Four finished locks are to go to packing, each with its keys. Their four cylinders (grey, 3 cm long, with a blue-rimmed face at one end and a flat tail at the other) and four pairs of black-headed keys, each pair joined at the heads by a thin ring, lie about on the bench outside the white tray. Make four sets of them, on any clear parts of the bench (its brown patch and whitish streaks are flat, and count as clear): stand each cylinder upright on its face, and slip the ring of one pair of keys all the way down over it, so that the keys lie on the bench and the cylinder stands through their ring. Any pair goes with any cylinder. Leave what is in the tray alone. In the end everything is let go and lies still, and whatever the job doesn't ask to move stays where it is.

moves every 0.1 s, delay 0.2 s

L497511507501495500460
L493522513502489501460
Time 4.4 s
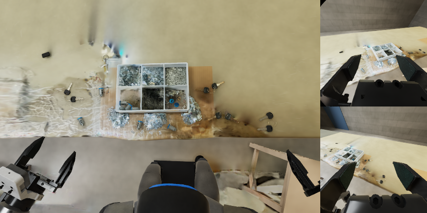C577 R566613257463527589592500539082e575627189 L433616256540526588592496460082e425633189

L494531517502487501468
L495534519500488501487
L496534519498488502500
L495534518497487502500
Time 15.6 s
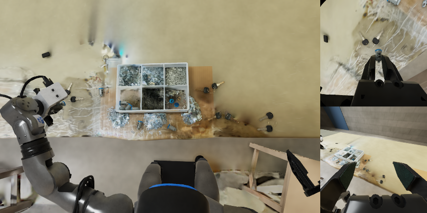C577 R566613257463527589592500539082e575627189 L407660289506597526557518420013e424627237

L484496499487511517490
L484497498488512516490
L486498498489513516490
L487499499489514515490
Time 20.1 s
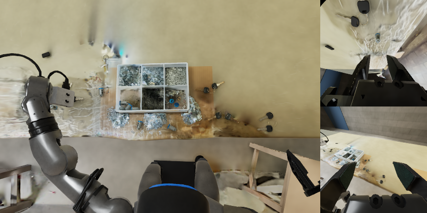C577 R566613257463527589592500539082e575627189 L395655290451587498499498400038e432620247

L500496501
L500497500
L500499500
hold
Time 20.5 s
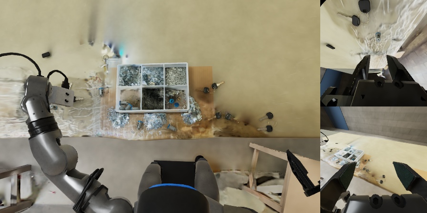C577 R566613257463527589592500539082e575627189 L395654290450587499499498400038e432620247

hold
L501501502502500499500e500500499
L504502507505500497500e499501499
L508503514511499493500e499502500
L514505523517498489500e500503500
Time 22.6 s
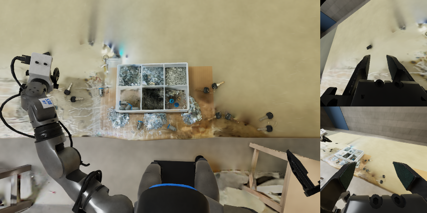C577 R566613257463527589592500539082e575627189 L400651318480562576592538494038e429628245

L509524479493483479500e498505497
L514524479492487482500e498505497
L516521481492491485500e498504497
L516517483492494487500e498504497
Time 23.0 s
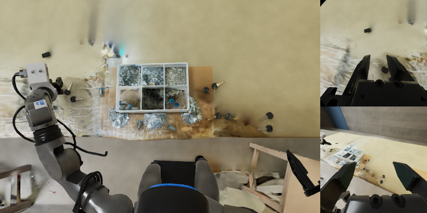C577 R566613257463527589592500539082e575627189 L400660310478572566597513518038e429630244

L514511486493496490500e499502498
L510508488495497493500e499501498
L509506493497499495500e499502498
L505501497e500501499
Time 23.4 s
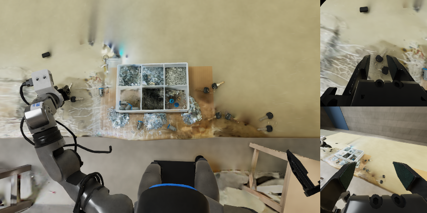C577 R566613257463527589592500539082e575627189 L404666304483581556596502526038e428631243

L502498500
hold
hold
hold
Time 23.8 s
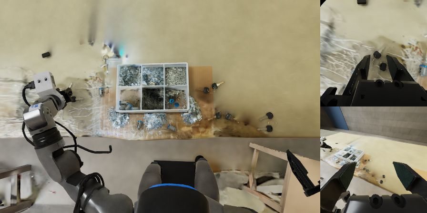C577 R566613257463527589592500539082e575627189 L406667303486583555596499528038e428632243

hold
hold
hold
hold
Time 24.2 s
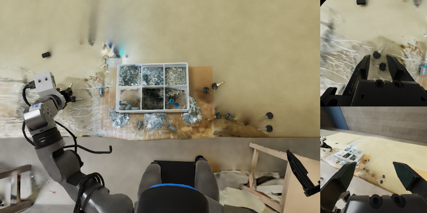C577 R566613257463527589592500539082e575627189 L406667303486582555596499527038e428632243

L499505500
L499508500500501500500
L499509501
L499507502500502500500
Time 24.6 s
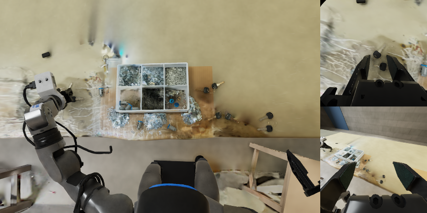C577 R566613257463527589592500539082e575627189 L406668303486583554596499527038e428632243

L499508501
L498509500
L499508501
L500505501
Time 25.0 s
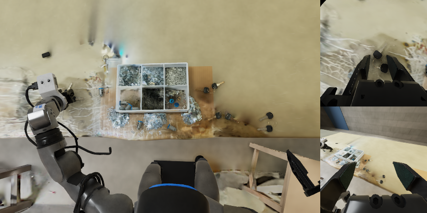C577 R566613257463527589592500539082e575627189 L406671303487583554597499525038e428633242

L499503499
L500503498
L500503498
L500503498
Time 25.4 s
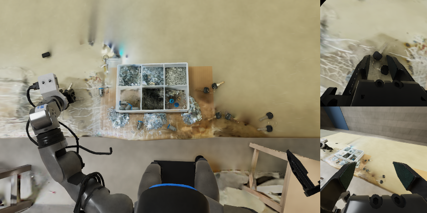C577 R566613257463527589592500539082e575627189 L406672304487582555597499525038e428634242

L500503498
L500503498
L500503498
L500502498499501500463
L500502498499501500463
L500502498499500500479
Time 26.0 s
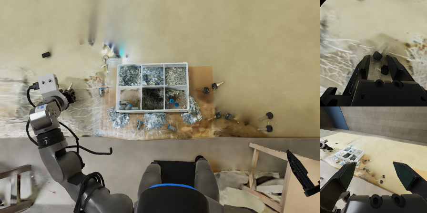C577 R566613257463527589592500539082e575627189 L406672304487582556597499525030e428634242

L500502498499500500480
L500502498499500500480
L500502498499500500480
L500502498
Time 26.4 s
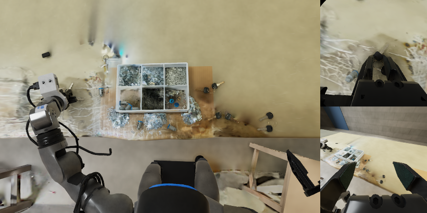C577 R566613257463527589592500539082e575627189 L406672304487582556597499524022e428634242

L500502499
L500502499
L499502498
L500502498
L500502498
L500502498
L500502498
L499494498
L498485498
L498478498
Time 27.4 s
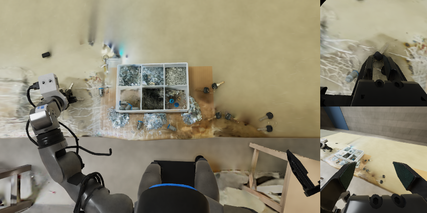C577 R566613257463527589592500539082e575627189 L406672303487582556597499524022e428634242

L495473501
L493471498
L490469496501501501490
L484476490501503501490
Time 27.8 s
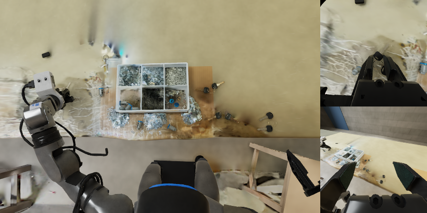C577 R566613257463527589592500539082e575627189 L406665302488583554597499524022e428630243

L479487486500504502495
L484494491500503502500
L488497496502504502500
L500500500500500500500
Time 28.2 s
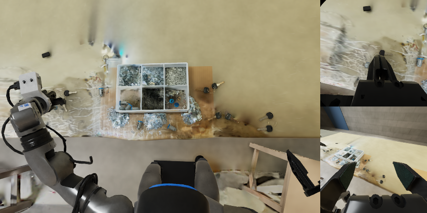C577 R566613257463527589592500539082e575627189 L401659299489584554598499522000e427624242

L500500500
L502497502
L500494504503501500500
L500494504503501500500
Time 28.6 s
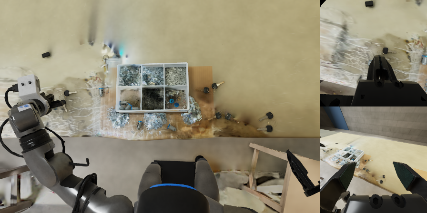C577 R566613257463527589592500539082e575627189 L399660297489585552598499522000e427624241

L500489503503501500530
L502484503503501500530
L500485502507499506520
L498489501512497512500
L506484506519498513500
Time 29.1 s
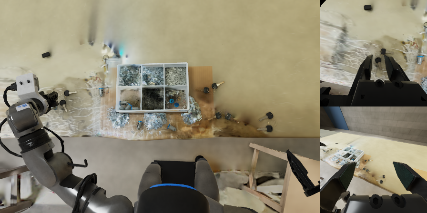C577 R566613257463527589592500539082e575627189 L400658297489584552598500522029e426624240

L512472514525499512500
L511465514527498512500
L509465513527496513500
L507469509524491511500
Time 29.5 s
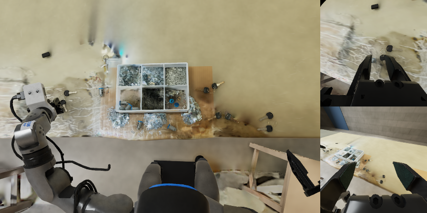C577 R566613257463527589592500539082e575627189 L399662294473576559595513527030e422633231

L505473505521487508500e505524495
L503482501513484501500e506516505
L502491500507483494500
L502498500503483488500
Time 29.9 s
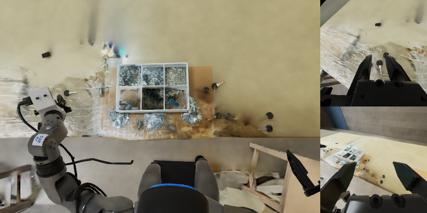C577 R566613257463527589592500539082e575627189 L402657295457558569590517541030e423643228

L499503497499484487500
L498504497498485486500
L499505498497485485500
L500509499498490489500
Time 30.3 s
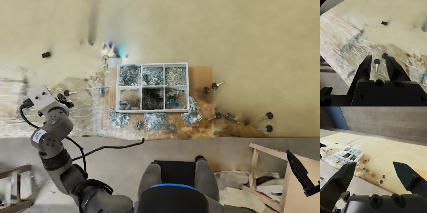C577 R566613257463527589592500539082e575627189 L403657295451563560581507558030e426646233

L501511500500496494500
L500508501
L500501503
L499498503503499501500
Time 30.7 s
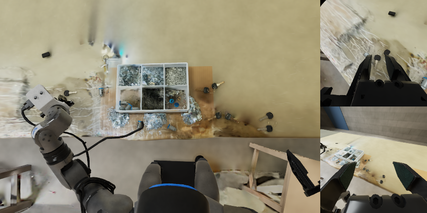C577 R566613257463527589592500539082e575627189 L403662294453572552575502566030e428647236

L499500502503499500500
L499502502503499500500e504507501
L499502503503499500500e504507501
L498499503503499501500
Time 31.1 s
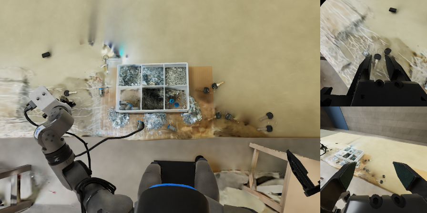C577 R566613257463527589592500539082e575627189 L403665294453572552575501566030e428648235

L497495502504499501500
L499495502503499501500
L499494503503499500500
L499493503503500500500
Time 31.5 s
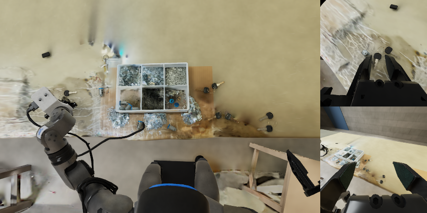C577 R566613257463527589592500539082e575627189 L403667294453572552575501566030e429650235

L499493503503500500500
L499493503503499501500
L498494502503499501500
L499495502
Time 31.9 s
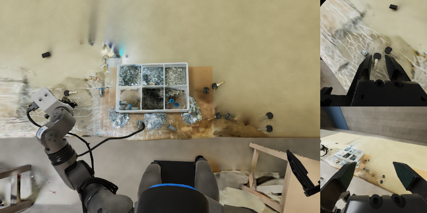C577 R566613257463527589592500539082e575627189 L403666294453572552575501566030e429650235

L500498501
hold
hold
hold
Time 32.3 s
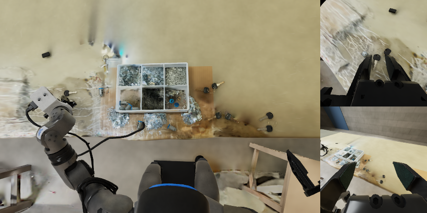C577 R566613257463527589592500539082e575627189 L403665294452570553575500567030e429650235

hold
L500505499
L500510499
L500512499
L501511500
L501510499
L501510499
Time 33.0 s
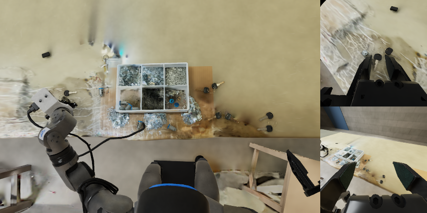C577 R566613257463527589592500539082e575627189 L402668294452570553574500567030e429651234

L502510499
L502509500
L502507500
L501504500
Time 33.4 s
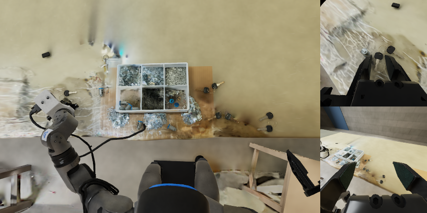C577 R566613257463527589592500539082e575627189 L402670294452569554574499567030e429652233

L502504500
L502504500
L502503500
L502503500
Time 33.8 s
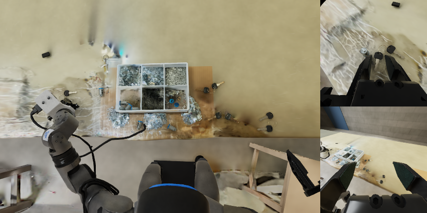C577 R566613257463527589592500539082e575627189 L402671294452569554574499567030e430653233

L501503499
L501502500
hold
hold
L500501500
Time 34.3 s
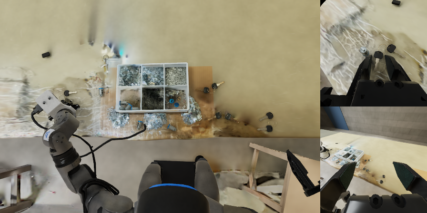C577 R566613257463527589592500539082e575627189 L402671294452570553574500567030e430653232

L500503500
L500503500
L500504499
L500504499
L500504498
L500504498
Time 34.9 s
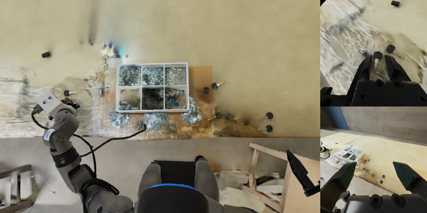C577 R566613257463527589592500539082e575627189 L403672294452569554574499567030e430653232

L500500500500500500500
hold
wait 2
L500500500500500500470
L500500500500500500470
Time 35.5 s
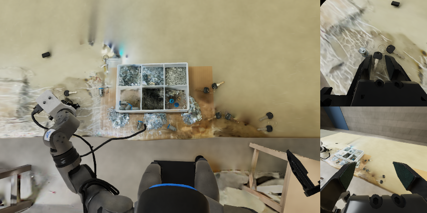C577 R566613257463527589592500539082e575627189 L402672294452569554574499567030e430653232

L500500500500500500480
L500500500500500500480
L500500500500500500480
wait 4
L500486500
L499472499
L499461500
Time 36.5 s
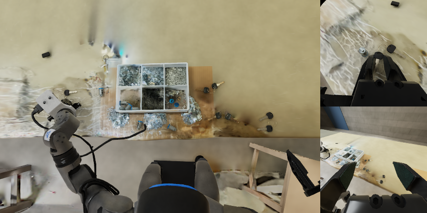C577 R566613257463527589592500539082e575627189 L403671294452569554574500567021e430652233

L498457499
L493472490501501500490
L488487482501503500490
L489494484
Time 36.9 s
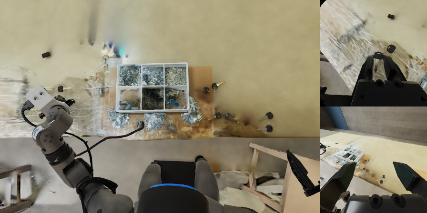C577 R566613257463527589592500539082e575627189 L402660294452569554575500566021e429648236

L493494489502503499490
L495496491
L494498490500501499490
L495497492e493494488
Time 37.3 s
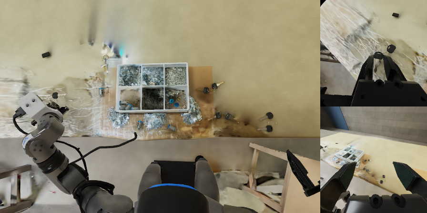C577 R566613257463527589592500539082e575627189 L399660288454571553576501565021e426647232

L495497493501501499490e493493488
L497496496
L500497500503501499490
L498498499
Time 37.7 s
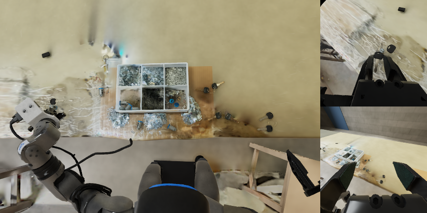C577 R566613257463527589592500539082e575627189 L397662284455572552577502564021e424646228

L497501499
L497500499
L497497500
L498494501
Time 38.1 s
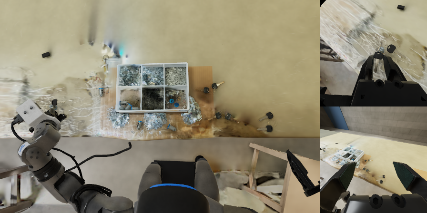C577 R566613257463527589592500539082e575627189 L397663284456573553578501563021e424647227

L498495501
L498495501
L498495501
L498495500
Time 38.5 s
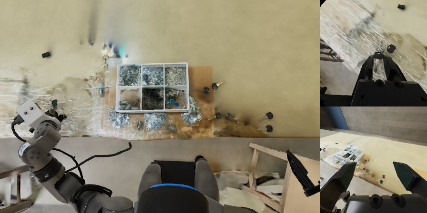C577 R566613257463527589592500539082e575627189 L397663284456572553578500563021e424647227

L499496500
L499498500
hold
hold
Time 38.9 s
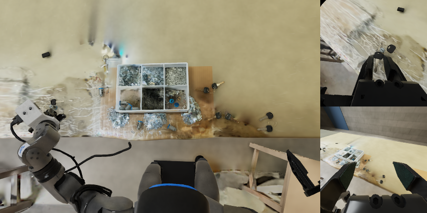C577 R566613257463527589592500539082e575627189 L396662284456571554577500564021e424647227

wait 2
L500502501
L500503503
L500506502
L501509502
L501511501
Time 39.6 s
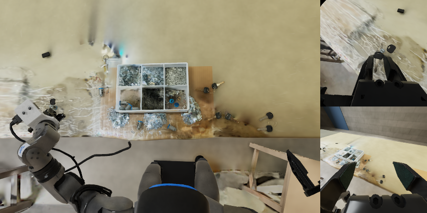C577 R566613257463527589592500539082e575627189 L396662284455571554577500564021e424647227

L501511501
L501508500
L502508501
L502510501
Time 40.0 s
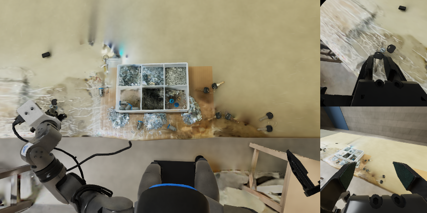C577 R566613257463527589592500539082e575627189 L396665284455571554577500564021e425648226

L502511501
L501511500
L501509500
L502509500
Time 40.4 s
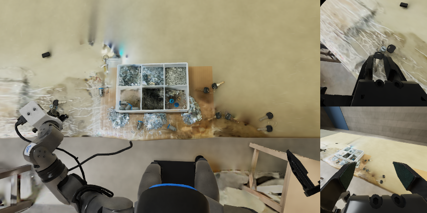C577 R566613257463527589592500539082e575627189 L396667284455571554577500564021e425649226

L502509501
L502508501
L502508501
L502509500
